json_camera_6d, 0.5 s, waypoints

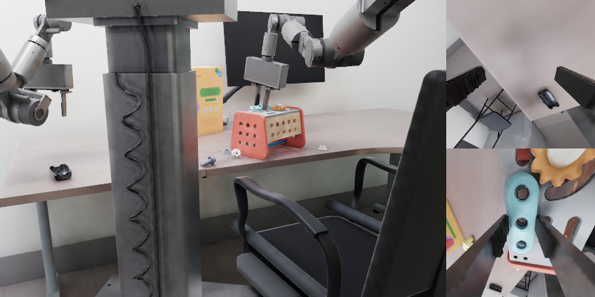R 142 -164 1454, -10 93 36, 70 33 -64, 33. L -605 -127 1351, -2 97 23, 99 4 -12, 96. Camera 369, -1 -97 -24
{"right": {"position": [0.142, -0.164, 1.454], "rotation": [0.707, -0.187, 0.682, 0.700, 0.326, -0.635], "gripper": 0.033}, "left": {"position": [-0.605, -0.127, 1.351], "rotation": [0.127, -0.223, 0.967, 0.992, 0.044, -0.120], "gripper": 0.096}}

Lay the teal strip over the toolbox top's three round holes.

{"right": {"position": [0.142, -0.161, 1.455], "rotation": [0.706, -0.187, 0.683, 0.700, 0.325, -0.636], "gripper": 0.031}, "left": {"position": [-0.605, -0.127, 1.351], "rotation": [0.127, -0.223, 0.967, 0.992, 0.044, -0.120], "gripper": 0.096}}
